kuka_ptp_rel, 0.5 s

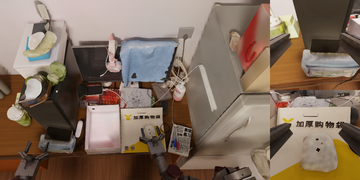R joints -90 86 36 -106 -58 67 74, 420 -139 69, 92 15 -36, 14 -99 -6, 81. L joints 143 106 -89 -124 73 2 -65, 321 459 185, 93 -6 -35, -8 -100 -5, 83. Camera -24 -15 1322, 49 -3 -87, -4 -100 1

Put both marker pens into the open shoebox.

R: PTP_REL {A1 -0.12, A2 -4.72, A3 -3.32, A4 -8.50, A5 1.98, A6 13.36, A7 -0.27}
R: GRIP(82.3)
